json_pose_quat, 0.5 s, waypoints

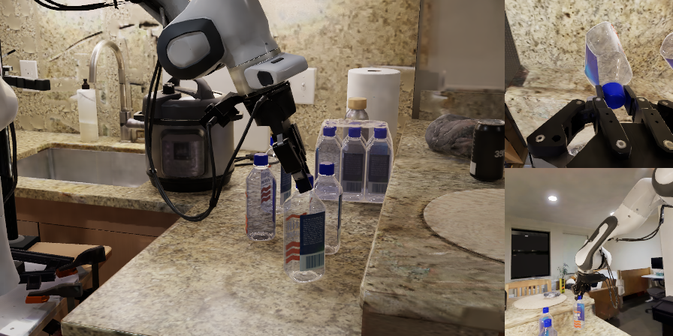R 606 -9 79, 39 -1 -92, 2 100 0, 30. Camera 662 -967 377, -14 95 -28, 99 15 0
{"arm": {"position": [0.606, -0.009, 0.079], "rotation": [0.199, 0.008, 0.980, -0.002], "gripper": 0.030}}

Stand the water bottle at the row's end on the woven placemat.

{"arm": {"position": [0.655, -0.018, 0.205], "rotation": [0.190, 0.012, 0.982, -0.004], "gripper": 0.000}}
